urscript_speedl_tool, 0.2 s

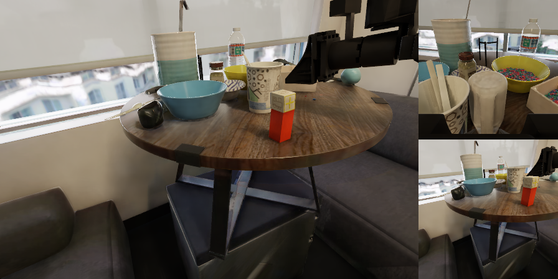R 206 119 525, -66 16 73, 74 0 67, 32. Camera 189, -3 47 88, 100 6 0

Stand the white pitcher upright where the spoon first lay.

speedl(in_tool([-0.018, 0.004, 0.068, 0.00, 0.00, 0.00]), a=5)
rq_move(144)
